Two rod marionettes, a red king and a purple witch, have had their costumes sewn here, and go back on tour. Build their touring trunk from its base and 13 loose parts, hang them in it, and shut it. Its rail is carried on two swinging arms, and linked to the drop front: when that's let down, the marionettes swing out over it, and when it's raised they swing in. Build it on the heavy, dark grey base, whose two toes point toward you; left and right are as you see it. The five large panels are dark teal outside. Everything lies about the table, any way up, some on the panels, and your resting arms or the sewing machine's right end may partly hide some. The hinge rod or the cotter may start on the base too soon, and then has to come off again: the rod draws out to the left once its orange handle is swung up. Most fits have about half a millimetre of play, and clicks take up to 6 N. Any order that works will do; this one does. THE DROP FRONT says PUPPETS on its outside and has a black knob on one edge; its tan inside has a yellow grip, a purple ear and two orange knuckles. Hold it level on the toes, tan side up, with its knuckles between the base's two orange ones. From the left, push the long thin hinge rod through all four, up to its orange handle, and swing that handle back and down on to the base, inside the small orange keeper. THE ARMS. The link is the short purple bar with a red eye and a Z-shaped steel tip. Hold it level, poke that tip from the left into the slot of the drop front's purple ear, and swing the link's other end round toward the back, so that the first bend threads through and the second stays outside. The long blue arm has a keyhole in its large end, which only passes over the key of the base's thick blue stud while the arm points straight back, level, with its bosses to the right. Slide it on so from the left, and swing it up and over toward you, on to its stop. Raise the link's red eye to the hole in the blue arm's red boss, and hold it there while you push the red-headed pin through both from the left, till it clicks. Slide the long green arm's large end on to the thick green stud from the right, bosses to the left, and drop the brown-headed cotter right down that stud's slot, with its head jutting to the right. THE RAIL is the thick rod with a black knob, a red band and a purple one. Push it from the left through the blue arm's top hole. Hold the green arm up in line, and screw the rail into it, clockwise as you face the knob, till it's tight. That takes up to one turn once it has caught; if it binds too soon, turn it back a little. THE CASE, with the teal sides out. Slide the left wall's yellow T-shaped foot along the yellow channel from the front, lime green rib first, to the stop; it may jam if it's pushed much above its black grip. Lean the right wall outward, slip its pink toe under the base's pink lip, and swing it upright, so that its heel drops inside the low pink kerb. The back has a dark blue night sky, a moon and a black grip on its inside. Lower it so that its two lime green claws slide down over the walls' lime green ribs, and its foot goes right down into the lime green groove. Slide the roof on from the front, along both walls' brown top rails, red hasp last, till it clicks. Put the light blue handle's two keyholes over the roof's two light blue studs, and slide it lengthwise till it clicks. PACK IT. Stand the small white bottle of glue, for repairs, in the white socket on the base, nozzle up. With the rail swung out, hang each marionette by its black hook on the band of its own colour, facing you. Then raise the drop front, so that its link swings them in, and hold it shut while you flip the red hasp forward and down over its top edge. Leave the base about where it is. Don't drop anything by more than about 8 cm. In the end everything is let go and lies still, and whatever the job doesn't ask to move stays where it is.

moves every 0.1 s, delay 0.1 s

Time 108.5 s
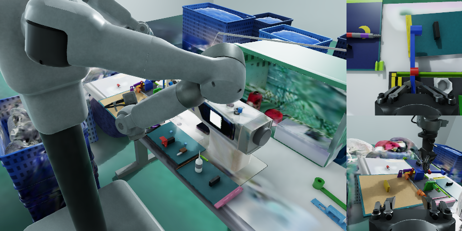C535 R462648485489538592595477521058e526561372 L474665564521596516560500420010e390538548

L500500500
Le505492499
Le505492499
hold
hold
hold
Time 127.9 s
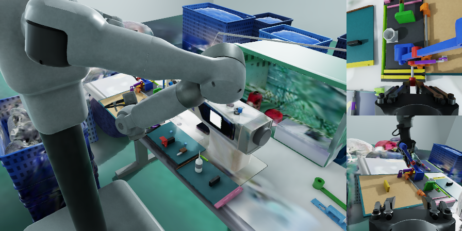C535 R462648485489538592595477521058e526561372 L453662564534594494422525442013e350556543

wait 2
L501500499501499501500
L502500498
L504500495500500499500
L503501496498500498500
L502502496497500498500
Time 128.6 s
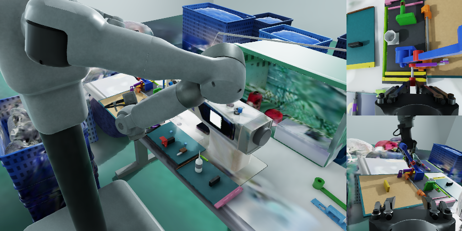C535 R462648485489538592595477521058e526561372 L455662563535594495422526442013e351556544

L500503497497499499500
L500502499492499494500
L500503500487500490500
L494500507492498494500
L492496507498498499500
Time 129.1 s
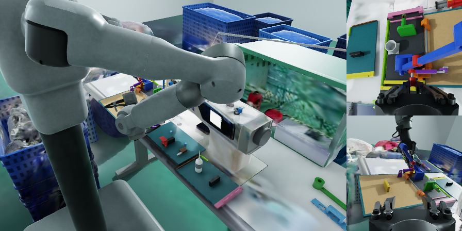C535 R462648485489538592595477521058e526561372 L456662560544588482424525440013e349557543

L495488500501499501500
L495484498503499503500
L494481497506500504500
L493481495507500505500
L494482495509500506500
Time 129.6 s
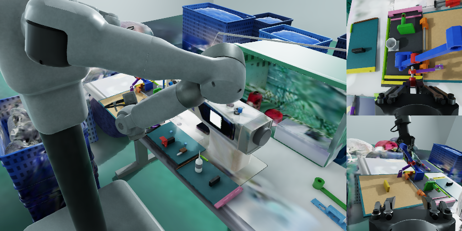C535 R462648485489538592595477521058e526561372 L452656560540591487424524440013e346554542

L496484495510500506500
L498491496505500503500
L499497498
L497500502
L498500502
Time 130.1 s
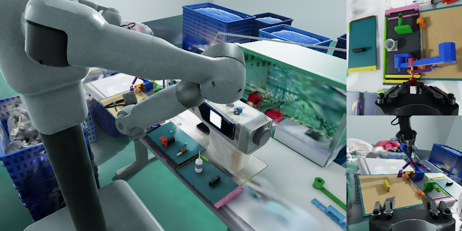C535 R462648485489538592595477521058e526561372 L452651559534594495422525442013e345552542

L498500502
hold
hold
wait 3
L500500500500500500490
L501500499
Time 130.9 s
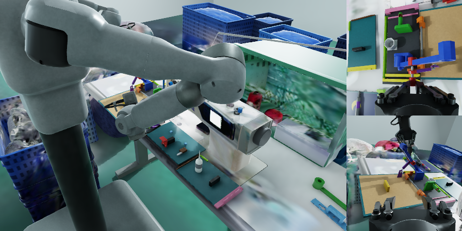C535 R462648485489538592595477521058e526561372 L451651559534594496423525442013e344552542

L502500498
L503500496
L504500495
L505500493
L507500491
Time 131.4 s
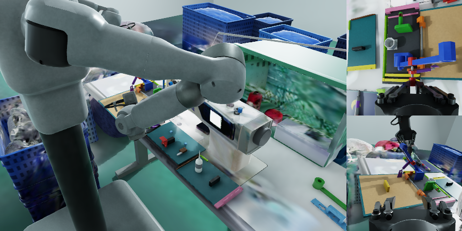C535 R462648485489538592595477521058e526561372 L451651559534594496423525441013e345552542

L508500489
L509500488
L511500486
L513500484499503499490
L510500486
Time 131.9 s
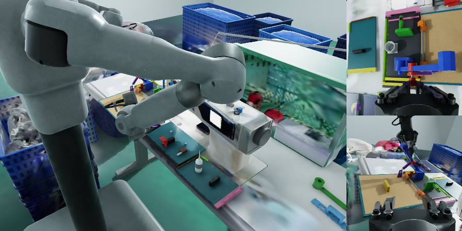C535 R462648485489538592595477521058e526561372 L453651556533594497423525441013e346552543

L506500491
L506500491
L506500491
L506500492
L506500492
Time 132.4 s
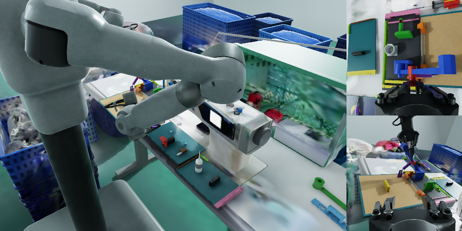C535 R462648485489538592595477521058e526561372 L454651555533594496423525441013e347553543

L505500493
L503500495
L502500497
L501500498
L500500499
hold
L501501498
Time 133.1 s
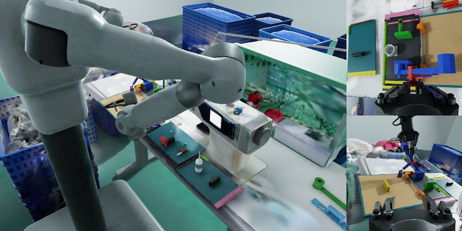C535 R462648485489538592595477521058e526561372 L454651555534594496422525442013e347553543

L501501498
L501500498
L501501498
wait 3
L500500499500500500514
L500500499500500500509
L500500499500500500507
hold
hold
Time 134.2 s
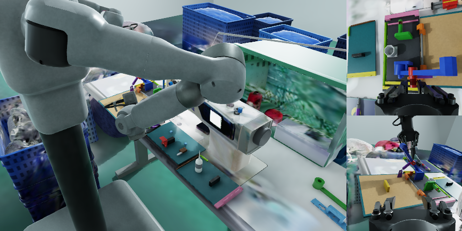C535 R462648485489538592595477521058e526561372 L455651555534594495422525442022e347553543

hold
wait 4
R505499486501502500476
R510498472502503501476
R513501461502504502482 L500499500
R511502472501503502495
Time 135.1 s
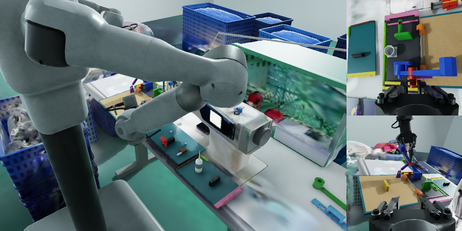C535 R463646480490535593595477519039e526561368 L454651555534594495422525442022e347553543

R512503473500503502500 L499499500
R514499470501503501500 L499498501
R518500463501504501500 L499498501
R513500475501503501500e491494468
R515501475501503501500e490494467 L500498501
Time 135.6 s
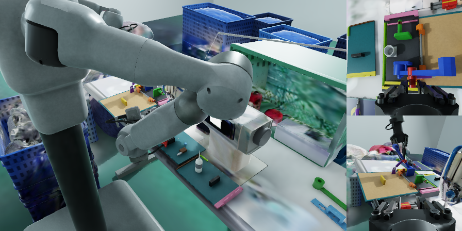C535 R469646465494532594597479514035e523557352 L454651554534594495422525442022e346553543

R519499471501504501500 L500498501
R524502465500505501500 L500497501
R517501476500504501500 L500498500
R519501476500504500500 L500498500
R520498473501503500500
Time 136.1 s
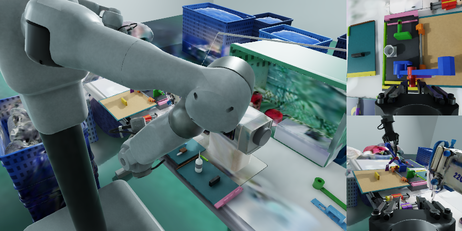C535 R476646453498531595598481509035e519553339 L454651554534594495422525442022e346553543

R527501467500505500500e477486460 L500498501
R520501477499504500500e481491469 L500498501
R522500478499505500500 L500498501
R525499475500505500500 L500498500
R530500470499505500500 L501498500
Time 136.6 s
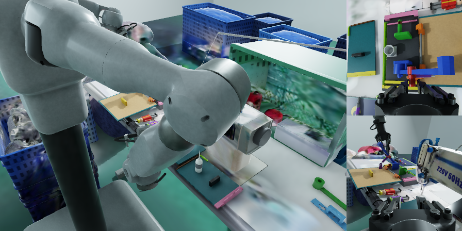C535 R485645441502529596598483503035e510547324 L454650555534594495422525442022e346552543

R522501478499504500500
R525499480499505499500 L500499500
R527500477499505500500 L499498500
R533500472499506500500
R524500480499505499500
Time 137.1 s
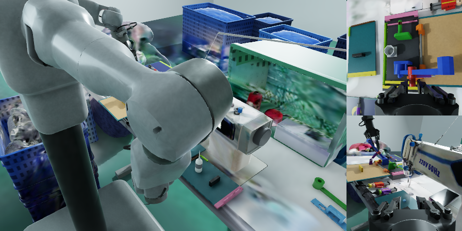C535 R496645430507531595599484498035e500542312 L454650555534594495422525442022e346552543

R526499482498505499500
R528500480498505499500 L500499500
R536500475498507499500 L500498500
R524500482498505499500
R525500483498505499500
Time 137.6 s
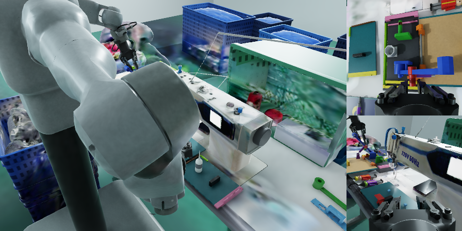C535 R508645420515534593598483491035e488540304 L454649555534594495422525442022e345552542

R528501480498505499500 L499499500
R534503476497506499500
R524502483497505499500e480502490
R524502484497505499500e479504490
R529501481497506500500 L499499500
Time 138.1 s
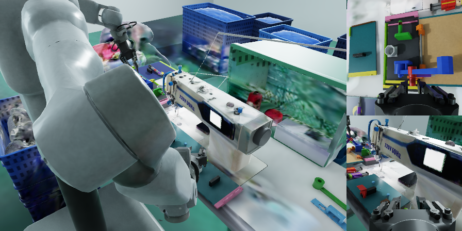C535 R520647412522538590597482484035e481540299 L453649555534594495422525442022e345552542

R535502478497507499500 L499498500
R525501485498505499500
R523503485497504500500e487506495
R528504482497505500500e486508494
R537503478497508499500 L500499500
